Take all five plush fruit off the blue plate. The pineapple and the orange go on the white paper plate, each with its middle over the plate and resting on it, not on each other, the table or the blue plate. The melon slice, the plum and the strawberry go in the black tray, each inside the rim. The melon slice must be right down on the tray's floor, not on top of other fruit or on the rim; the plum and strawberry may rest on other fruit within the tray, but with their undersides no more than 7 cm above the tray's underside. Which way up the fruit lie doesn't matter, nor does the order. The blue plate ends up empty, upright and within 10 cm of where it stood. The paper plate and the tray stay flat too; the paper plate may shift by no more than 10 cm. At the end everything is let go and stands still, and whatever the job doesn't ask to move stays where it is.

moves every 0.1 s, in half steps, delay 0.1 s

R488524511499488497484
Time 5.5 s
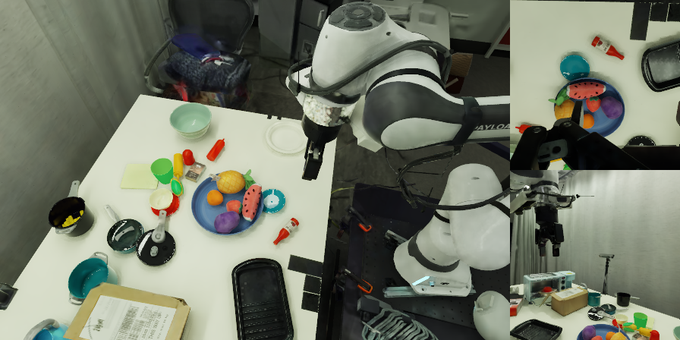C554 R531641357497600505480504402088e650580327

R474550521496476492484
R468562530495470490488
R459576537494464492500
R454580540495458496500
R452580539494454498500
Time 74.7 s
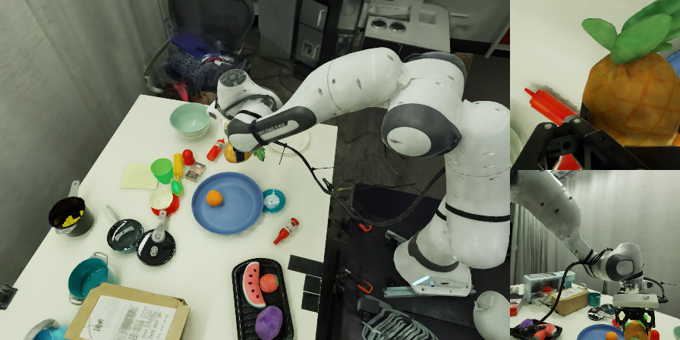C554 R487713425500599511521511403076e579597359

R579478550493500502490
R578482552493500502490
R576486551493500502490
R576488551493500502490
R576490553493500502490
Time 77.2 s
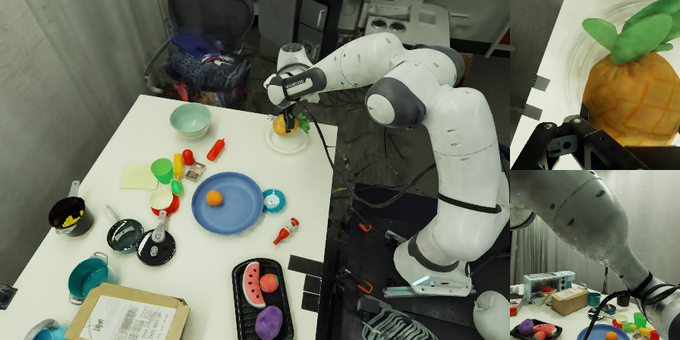C554 R533732472503600499521499402076e585608383

R491518508
R491520508
R492518506
R492516506
R492510506
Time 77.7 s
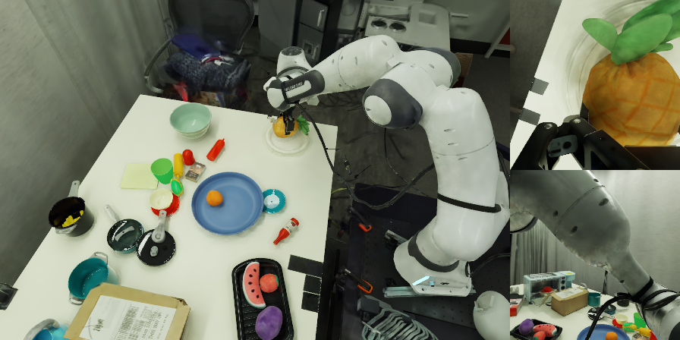C554 R532735472503600499521499402076e585609384

R491508508
R491504508
R491504508
R492502506503500505514
R492502506503500505512
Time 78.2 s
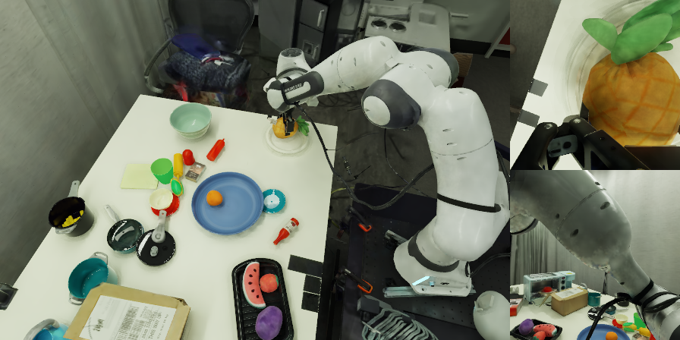C554 R532736472503600499521499402076e584610384

R494502506503500505512
R494502506503502505505
R494504505
R497504501
hold
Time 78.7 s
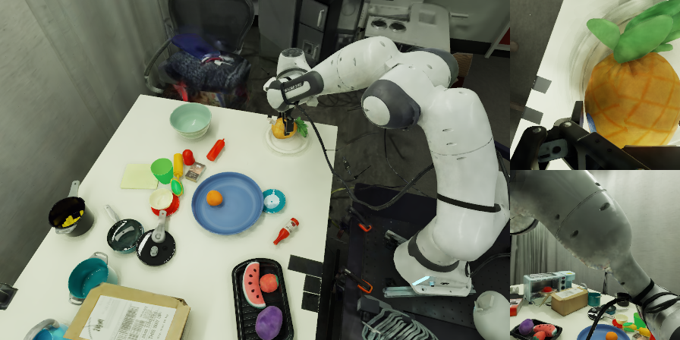C554 R531736473501600500520500402088e584610384

hold
hold
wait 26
R500476500
R500452500
R496426492
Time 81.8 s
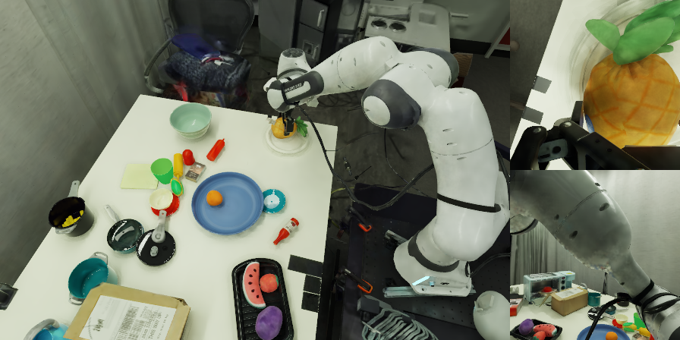C554 R531735473500600501520501402088e585609384

R493410483
R485410466497504497484
R478416451497508495484
R469434438498512493487
R463448430498514493500
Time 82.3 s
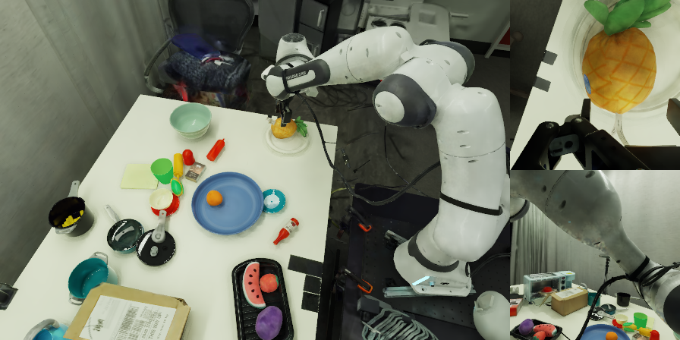C554 R526720470497600500520501402073e587603379

R460464427499516491500
R461474425500516492500
R461480429501516490500
R459486429501518490500
R459488429501518490500
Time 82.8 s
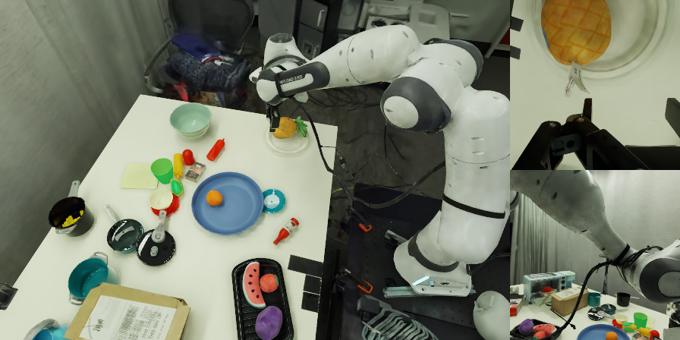C554 R515714455497600499513500401072e587598372

R459492431502518492500
R459494431502518492500
R457494430502518492500
R456496434502518492500
R452496433504518493500
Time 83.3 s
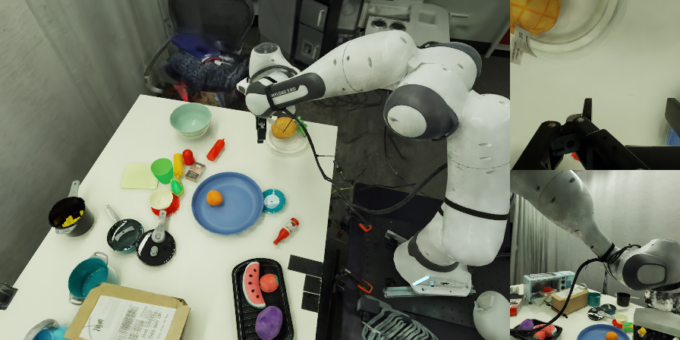C554 R505713441498600498504498400072e584596366

R450498432504518493500
R449498434504518493500
R447498433504518495500
R447498433504518495500
R448498438504518495500
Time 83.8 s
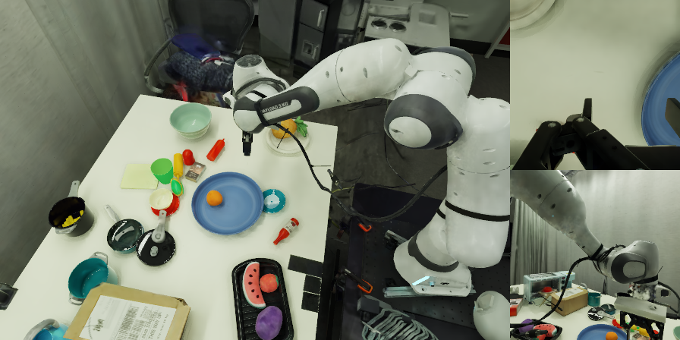C554 R494713427498600498495498400072e581596361

R446498437504518495500
R442498438504518495500
R441498442506518495500
R436500442506518494500
R432506443506518494500
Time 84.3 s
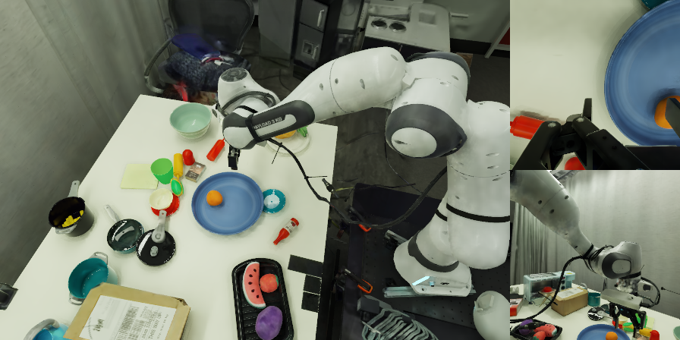C554 R485713412498600497487497401072e579596357

R431510445506518494500
R431522447504518493500
R434530450504516493500
R438534458504514493500
R448532471504512493500
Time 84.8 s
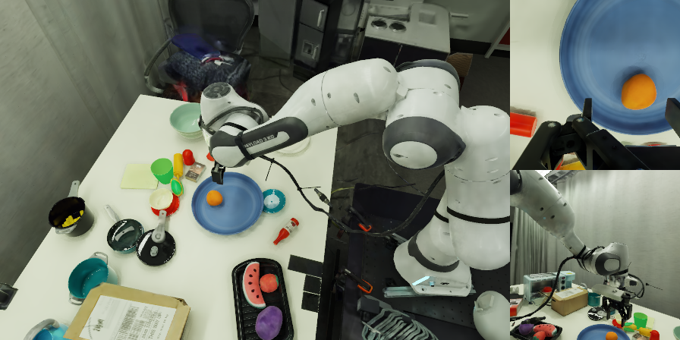C554 R474714398498600498479497402072e575598353

R455534484504512493500
R461536492506510494500
R465536498506510494500
R469534499506508494500
R470530501506508495500
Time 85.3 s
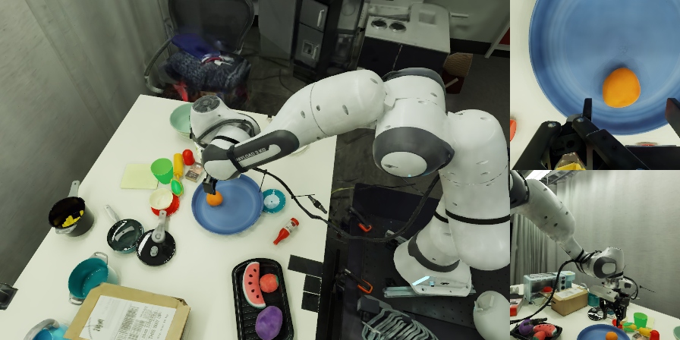C554 R470718392499600497475497403072e571601351

R474524504506506495500
R474524509506506495500
R476524509505506497500
R476528509505506497500
R478530510505506497500
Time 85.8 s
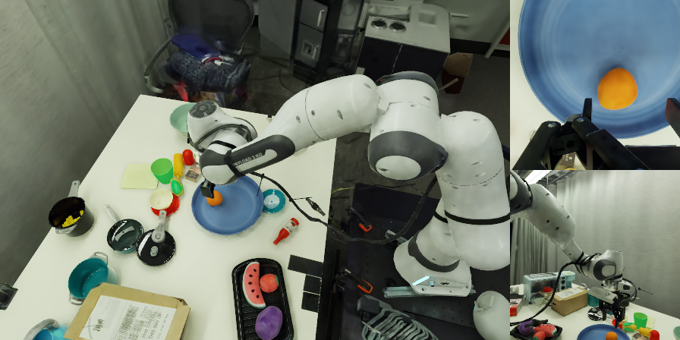C554 R468721390500600497473497404072e569603351

R478526510505506497500
R478520510505506497500
R478514510505504497500
R478512510507504498500
R478512510507504498500
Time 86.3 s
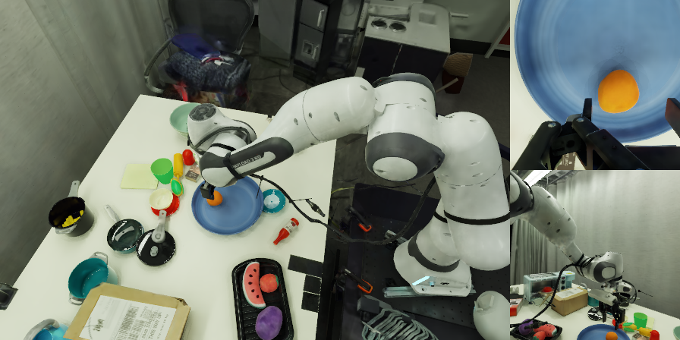C554 R468723390500600497473497404072e568604351

R480512511505504497500
R481512509505504497500
R487508508
R492504506
hold
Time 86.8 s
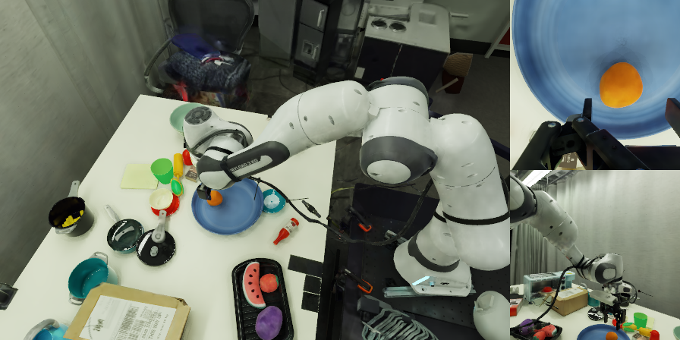C554 R466725392500600500471500404072e566606352

R504496499
R507494498
R507494498
R507496498
R506496500
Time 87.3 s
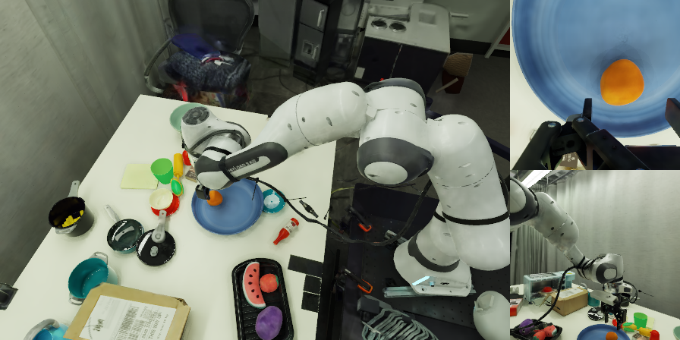C554 R465725392501600500471501404072e566607352

R506496500
R504496499
R504496499
R504496499
R504496499
R504496499
R504498499
R504500499
R504502499
